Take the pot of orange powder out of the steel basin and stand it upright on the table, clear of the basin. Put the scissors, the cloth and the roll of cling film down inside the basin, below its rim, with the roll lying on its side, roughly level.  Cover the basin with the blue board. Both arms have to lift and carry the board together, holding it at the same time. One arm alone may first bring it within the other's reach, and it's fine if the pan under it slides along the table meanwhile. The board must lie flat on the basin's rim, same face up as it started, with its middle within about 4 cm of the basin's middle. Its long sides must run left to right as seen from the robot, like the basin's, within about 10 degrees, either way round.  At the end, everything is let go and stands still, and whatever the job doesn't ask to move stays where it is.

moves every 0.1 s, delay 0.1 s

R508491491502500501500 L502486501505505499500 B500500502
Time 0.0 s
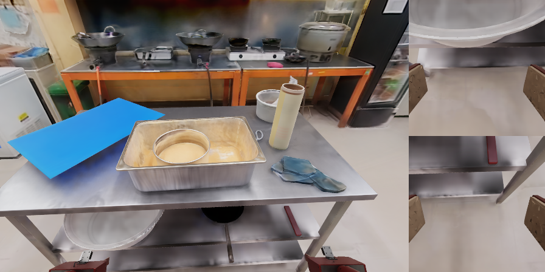C534 R602699337502578562600497500074e605642219 L394700335499579562600500502074e389642217 E500534

R517481483503500503500 L502475500509509498500
R526473472504499504500 L502462500513513496500
R532467466506499505500 L503452500516517495500
R535465462506499505500 L503448500518518495495
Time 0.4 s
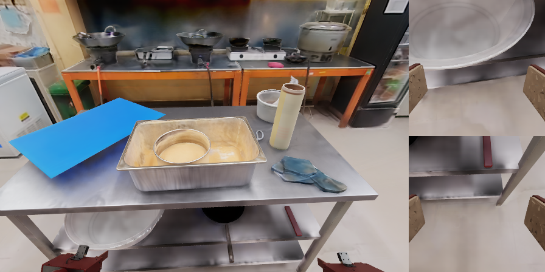C534 R609689328497575567600502501074e614639208 L397685337514567573599496485074e379639212 E500534

R536463461506499505500 L504446501518518495495
R536463461506499505500 L506443501516518495500
R537464460506500505500 L506440502515518494500
R536462461505500505495 L510440503509515494495
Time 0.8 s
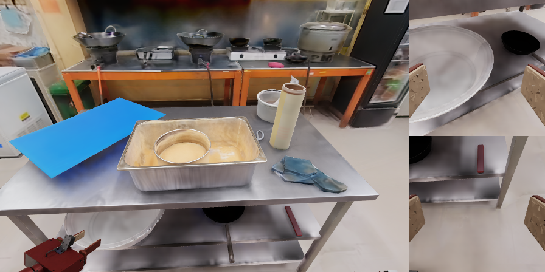C534 R626671309489566574599511505074e633623184 L401657338545540580588496453070e351625212 E500534

R536461462505499505495 L512439505503513495495
R533457465503498505500 L518440505496511495500
R531454467500499505500 L519441507491508496500
R526447474497498503495 L524441507486506496500
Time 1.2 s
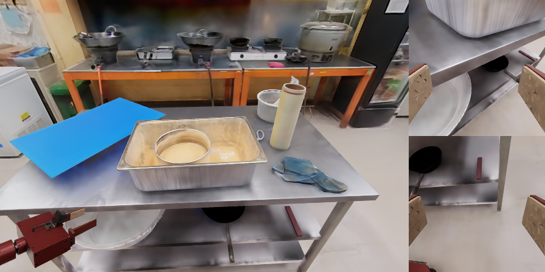C534 R639652294482562577598518509071e645600169 L409630340561539569578486439066e335609228 E500534

R521444478495497502495 L527442507481504497500
R512441490490495500500 L529444509478502499500
R505438499485495499500 L530446509475501499500
R495440511482493495500 L534447506475499500500
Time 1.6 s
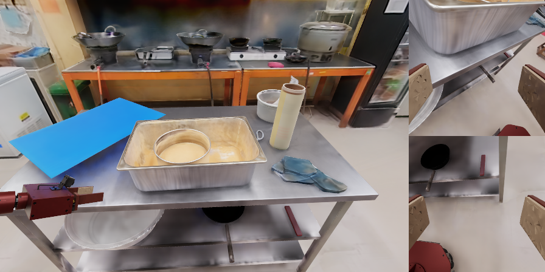C534 R644626288476573564597521512067e658578174 L422606343565558549575461446066e340598255 E500534

R487443520479493494500 L539448503475498501500
R480446527479492493500 L545455497480496504500
R474448531480492493500 L550463492484493507500
R464454531482494494500 L551485482497491512494
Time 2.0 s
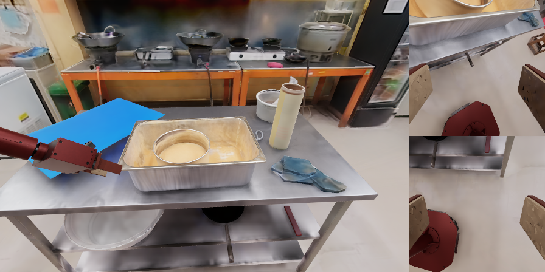C534 R636603298479592534597517516067e673556207 L441587342558575532581451468066e355580283 E500534

R457459530485495494500 L552501474508490516494
R450467526491497494500 L545515472514491517500
R444474523495499495500 L539522472519492517500
R441483520500500496500 L535524472518492515495
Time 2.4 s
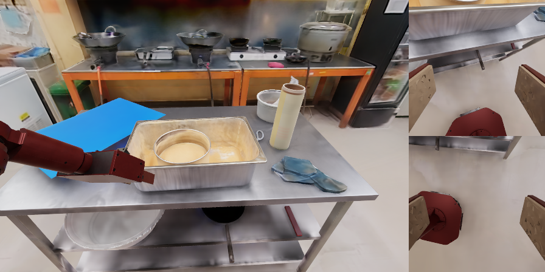C534 R618591307485597518598512516067e671540240 L459590332535578551593475475061e374571294 E500534

R438489517503501497500 L533521474517493514495e572505511
R437496513507502497494 L526516480513495511500e562509505
R437501511510503497494 L518512486508496507500
R437505508512503498500 L509508493504498504500
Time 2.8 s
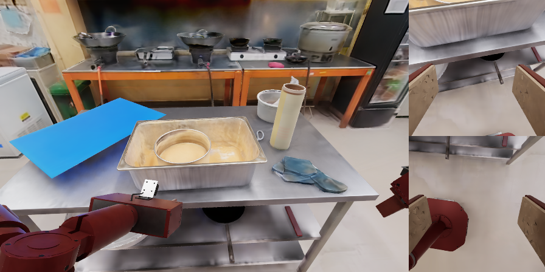C534 R591588312490597523599507513063e658528260 L471597323514569571598499481056e399571299 E500534

R437509506514504499500 L502503498
R437510506515504499500 L500502500e501511498
R437510506515504498500 L500503500e501514497
R436511505514503498495e420470531 L500503499
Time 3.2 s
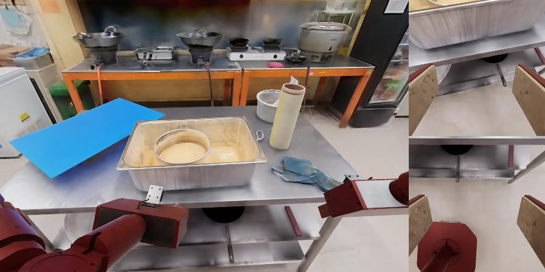C534 R563593314495590543600503506063e636518276 L473598322512567573598502482056e404572299 E500534

R435511505514503499495e410474525 L499502499
R441509505514503498500
R444509504513502498500
R458507503510502499500 Le502512497
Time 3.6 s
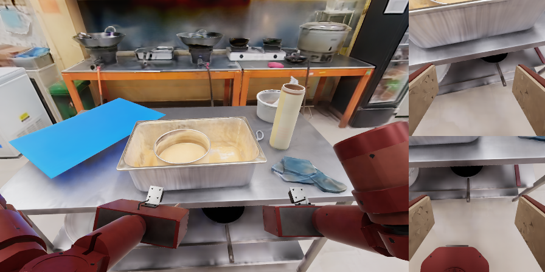C534 R538598316500579561600500500059e602510286 L473598322512567573598501483056e404574298 E500534

R469504501507501500500 Le502513497
R485500502503501500500
R496498502
R498498502
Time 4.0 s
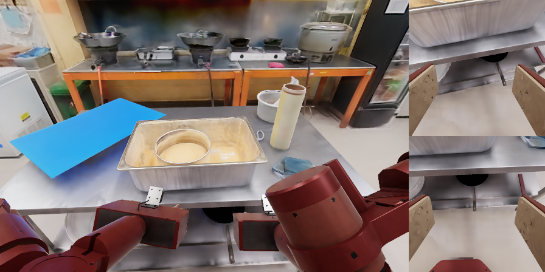C534 R527600316502574567600499498059e584511288 L473598322512568573598501483056e405576298 E500534

R498498501
R499497502
R499498501
hold
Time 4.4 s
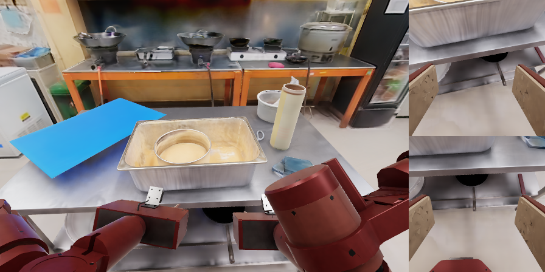C534 R527600316502574567600499498059e584511288 L473598322512568573598501483056e405576298 E500534

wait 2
B505501500
B510501501
B514502501
B518503501
B519504501
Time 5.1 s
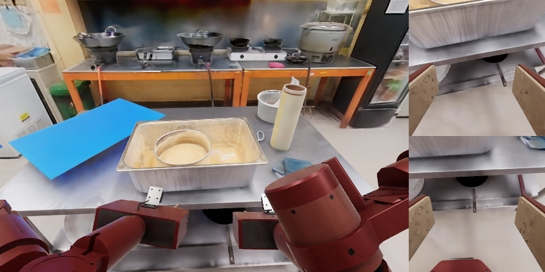C534 R527600317502574567600499498059e584511288 L473598322512568573598501483056e405577298 E500534

B519504502
B519504502
B519504502
B519504502
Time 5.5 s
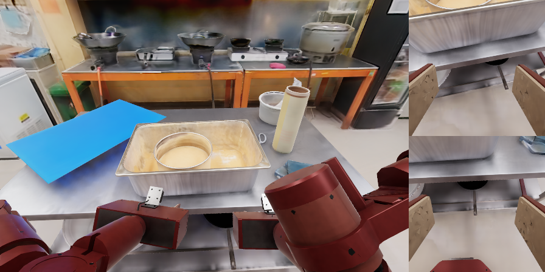C535 R536602318502574567600499498059e593513290 L481601323512568573599501483056e413579299 E500534

B519504501
B519504501
B519504502
B519504502
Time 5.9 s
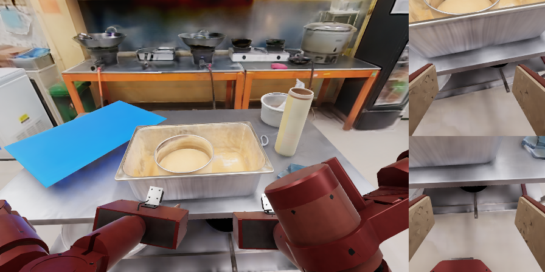C535 R530601315502574567600499499059e587512286 L476599320512568573599501483056e408577295 E500534

B519505502
B519505502
B518505501
B518504501
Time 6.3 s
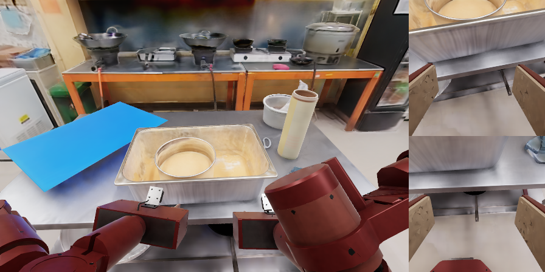C534 R529599317502574567600499498059e587510289 L475598322512568573599501483056e407576298 E500534

B518504502
B519504502
B519504502
B519504502
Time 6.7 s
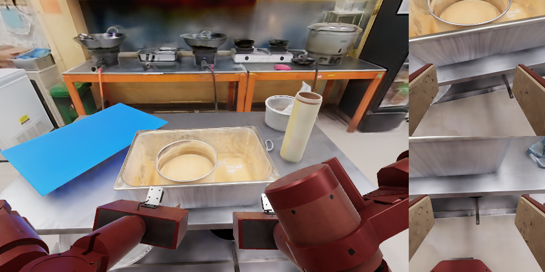C536 R533604315502574567600499499059e590515286 L478602319511568573599501483056e411580295 E500534

B519504502
B519504502
B519504502
B519505502
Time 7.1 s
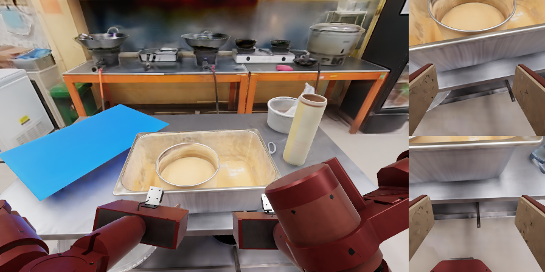C535 R531600317502574567600499498059e588511288 L476598322512568573598501482056e408576299 E500534

B519505501
B519505501
B519504502
B519504502
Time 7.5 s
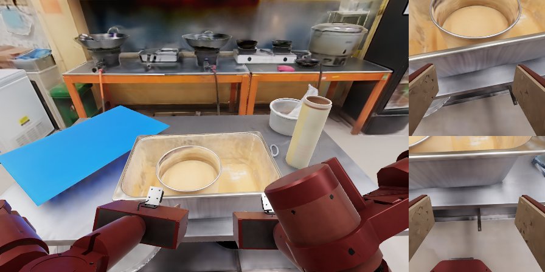C535 R530601316503574567600499497059e587512286 L475600322513568573598501482056e407578298 E500534

B519504502
B519504502
B519504502
B519504501
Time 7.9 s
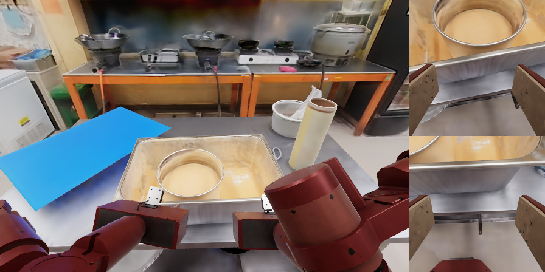C535 R529603316502574567600499499059e586514287 L475601321512568573599501483056e407579296 E500534

B519504501
B519504502
B519504502
B518505502
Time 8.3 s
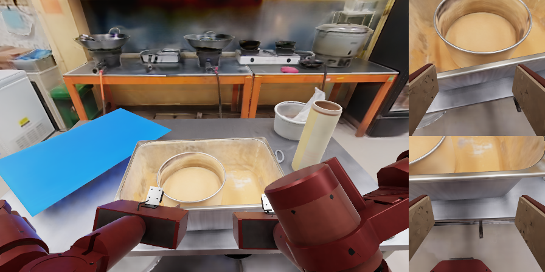C535 R531600316502574567600499498059e588511287 L476599321512568573598501483056e409577297 E500534

B518505502
B518505502
B519504502
B519504501
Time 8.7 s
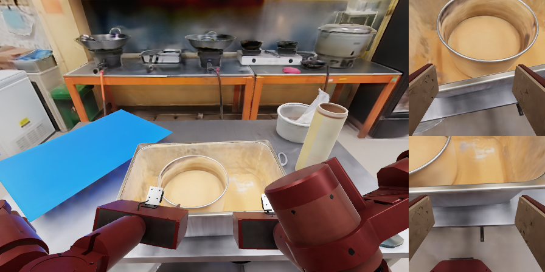C535 R530602314502574567600499498059e587513285 L476600319512568573598501482056e408578295 E500534

B519504501
B519504502
B519504502
B519504502
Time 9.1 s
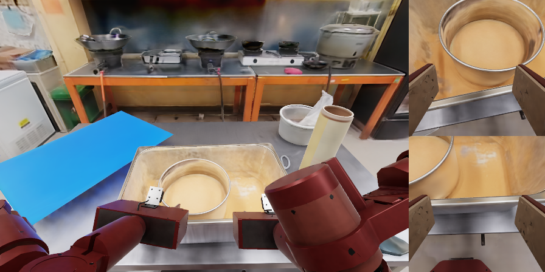C535 R533601316502574567600499498059e590512287 L479599321512568573598501483056e411578298 E500534

B519504502
B519504502
B519504502
B519504501
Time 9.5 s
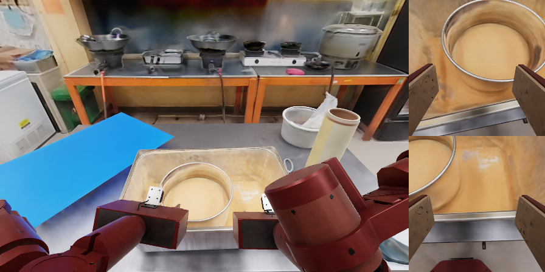C533 R532598319502574567600499498059e589509291 L478597324512568573598501483056e410575301 E500534

B519505501
B519505502
B519505502
B519504502
